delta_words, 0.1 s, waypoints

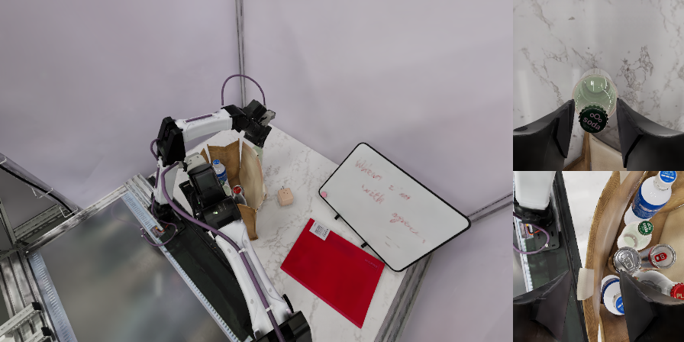R -169 577 336, -45 58 67, 83 0 56, 51. L 8 699 688, 39 81 44, 74 0 -67, 45. Camera 858, 0 80 60, 100 0 0

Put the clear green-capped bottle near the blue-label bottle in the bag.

R right 1 tipaway 0 close 1 L left 1 down 6 cw 1 close 44
